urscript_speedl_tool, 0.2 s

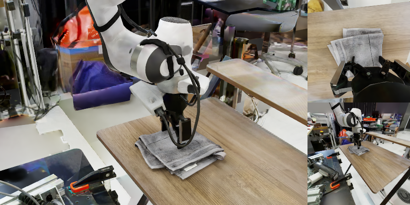R 53 591 886, 1 100 2, -43 -1 90, 87. Camera 609, 0 47 88, 100 0 0

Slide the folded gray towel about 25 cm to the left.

speedl(in_tool([0.000, 0.167, 0.002, 0.00, 0.00, 0.00]), a=5)
rq_move(1)
